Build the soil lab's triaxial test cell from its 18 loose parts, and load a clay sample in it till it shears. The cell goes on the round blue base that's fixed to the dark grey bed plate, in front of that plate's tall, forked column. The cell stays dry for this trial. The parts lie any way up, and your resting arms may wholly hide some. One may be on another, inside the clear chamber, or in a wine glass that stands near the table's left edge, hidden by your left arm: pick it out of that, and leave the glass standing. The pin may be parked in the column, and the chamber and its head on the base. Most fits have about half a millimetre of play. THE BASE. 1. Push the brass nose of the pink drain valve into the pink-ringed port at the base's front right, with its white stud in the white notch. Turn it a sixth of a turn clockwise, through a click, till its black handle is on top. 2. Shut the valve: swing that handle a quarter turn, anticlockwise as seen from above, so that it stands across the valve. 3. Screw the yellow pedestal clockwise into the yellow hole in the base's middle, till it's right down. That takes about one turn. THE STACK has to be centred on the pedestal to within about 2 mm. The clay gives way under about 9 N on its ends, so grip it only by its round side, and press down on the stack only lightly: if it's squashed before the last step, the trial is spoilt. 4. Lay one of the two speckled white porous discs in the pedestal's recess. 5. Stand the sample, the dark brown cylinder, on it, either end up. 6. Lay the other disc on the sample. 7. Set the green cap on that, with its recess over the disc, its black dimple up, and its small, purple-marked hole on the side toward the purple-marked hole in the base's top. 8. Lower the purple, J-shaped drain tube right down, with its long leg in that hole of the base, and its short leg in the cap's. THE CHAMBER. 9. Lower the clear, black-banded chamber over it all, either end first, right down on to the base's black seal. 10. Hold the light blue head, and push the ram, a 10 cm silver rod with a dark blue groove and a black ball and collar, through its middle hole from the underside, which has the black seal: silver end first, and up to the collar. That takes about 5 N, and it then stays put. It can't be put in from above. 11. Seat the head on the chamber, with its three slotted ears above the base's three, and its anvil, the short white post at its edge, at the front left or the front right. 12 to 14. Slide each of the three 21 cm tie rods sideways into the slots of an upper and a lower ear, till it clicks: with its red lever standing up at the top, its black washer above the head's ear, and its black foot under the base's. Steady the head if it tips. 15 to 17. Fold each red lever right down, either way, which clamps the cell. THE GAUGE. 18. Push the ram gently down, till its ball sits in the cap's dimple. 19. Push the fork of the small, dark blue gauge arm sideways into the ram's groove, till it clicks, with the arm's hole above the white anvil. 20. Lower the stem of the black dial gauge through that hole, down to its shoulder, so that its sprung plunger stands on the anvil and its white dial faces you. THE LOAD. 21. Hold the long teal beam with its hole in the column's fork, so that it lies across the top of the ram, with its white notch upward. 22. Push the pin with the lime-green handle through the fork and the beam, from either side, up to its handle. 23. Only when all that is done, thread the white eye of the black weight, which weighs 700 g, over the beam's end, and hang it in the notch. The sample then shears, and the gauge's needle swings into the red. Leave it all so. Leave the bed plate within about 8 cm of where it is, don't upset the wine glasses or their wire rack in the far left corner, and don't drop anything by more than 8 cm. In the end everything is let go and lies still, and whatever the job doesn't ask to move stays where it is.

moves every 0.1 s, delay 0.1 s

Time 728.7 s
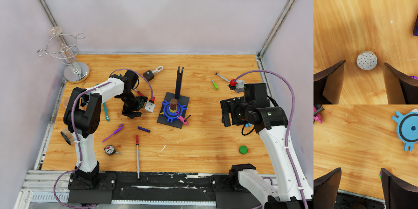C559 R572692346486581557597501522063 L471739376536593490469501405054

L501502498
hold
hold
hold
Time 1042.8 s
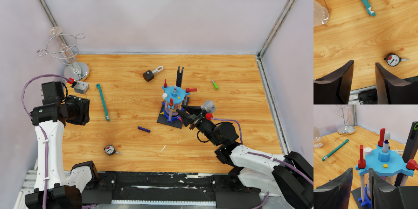C559 R520686357432480571572501569026 L424693351515582555596500472030

R493505504
R497506503
R500504503
R501503503
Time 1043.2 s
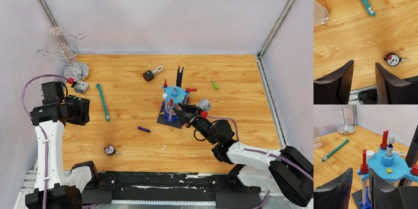C559 R518686357431481570571501570026 L424693351515582555596500472030

R501503503
R501503503
R501503502
R500503502
R500503501
R500503501
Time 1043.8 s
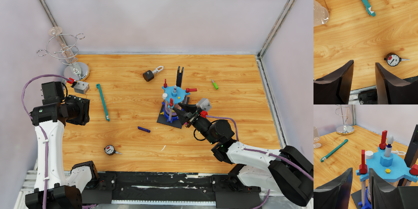C559 R518686358432481571572501569026 L424693351515582555596500472030

R500502500
hold
hold
hold
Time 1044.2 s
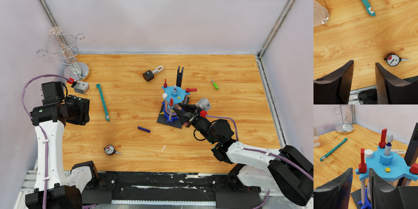C559 R518687358432482571572501569026 L424693351515582555596500472030

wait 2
R497497502
R493495506501500501500
R492495510
R491496512
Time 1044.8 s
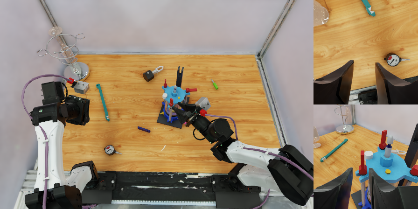C559 R516687360432483571572502569026 L424693351515582555596500472030

R492494512
R491490511503500502500
R492489509503500502500
R493491507503499502500
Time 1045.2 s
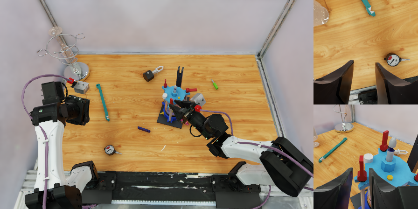C559 R513687363432485572572502569026 L424693351515582555596500472030

R496492504503500502500
R498493502503500502500
R499494500503499502500
R500492500503500502500
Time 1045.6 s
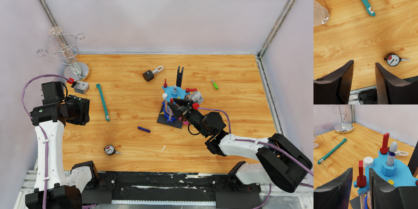C559 R512687364432484572572502569026 L424693351515582555596500472030

R500493500503500502500
R499493499503499502500
R500494500503500502500
R500496500
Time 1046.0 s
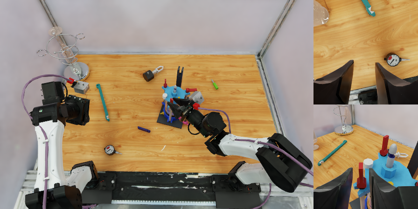C559 R512686364432482571572502569026 L424693351515582555596500472030

R500498499
hold
hold
hold
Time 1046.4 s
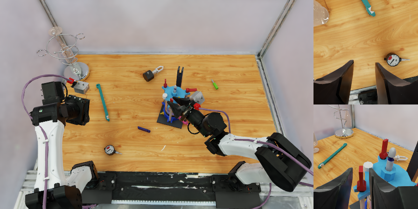C559 R512685364432480571572502569026 L424693351515582555596500472030

R500502500
R500502500
R500502500
R500502499
R500502500
R500502500
R501502500
R500502500
R500502500
R500502500
R500502500
R500502500
R500502500
R500502500499500499474
R500502499500499499474
R500502499500499499484
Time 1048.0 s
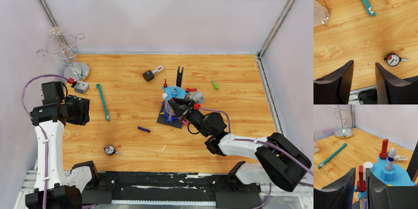C559 R512685364432481571572502569006 L424693351515582555596500472030

R500501499500500500495
R496500493501488499495
R491500487502476498495
R492500487508472494495
